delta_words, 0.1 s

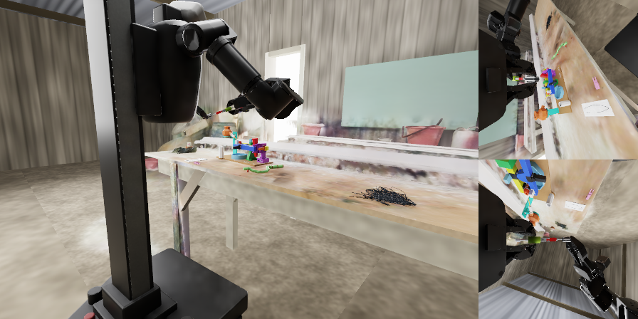R -53 -32 1303, -65 23 73, -33 -95 1, 19. L -173 10 1280, 75 65 11, -22 9 97, 18. Camera 258, 0 18 98, 100 0 0

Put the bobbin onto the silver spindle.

R right 0 close 14 L right 8 up 3 away 2 tipaway 0 close 14
